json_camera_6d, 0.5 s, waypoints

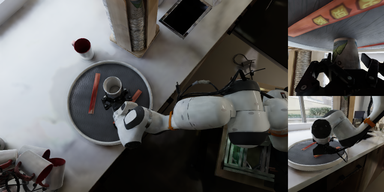R -155 -32 1104, -31 -69 65, -94 34 -8, 78. Camera 1131, 0 -24 -97
{"arm": {"position": [-0.155, -0.032, 1.104], "rotation": [0.166, 0.638, 0.752, -0.936, 0.343, -0.084], "gripper": 0.078}}

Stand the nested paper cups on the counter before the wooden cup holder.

{"arm": {"position": [-0.152, -0.048, 1.038], "rotation": [0.168, 0.637, 0.753, -0.936, 0.342, -0.080], "gripper": 0.078}}
